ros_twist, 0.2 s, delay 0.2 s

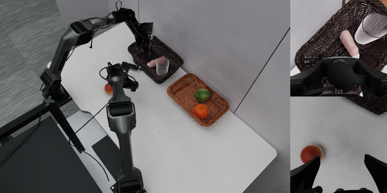R 290 106 96, 28 15 -95, 50 -86 1, 98. L 539 224 138, 32 -32 -89, -71 -71 1, 62. Camera -82 -496 1119, 34 40 -85, 76 -65 0

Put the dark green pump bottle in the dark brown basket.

right_twist: {linear: {x: -0.027, y: 0.042, z: -0.010}, angular: {x: 0.00, y: 0.00, z: 0.04}}
right_gripper: {position: 0.099}
left_twist: {linear: {x: -0.001, y: 0.000, z: -0.023}, angular: {x: 0.00, y: 0.03, z: 0.01}}
left_gripper: {position: 0.021}
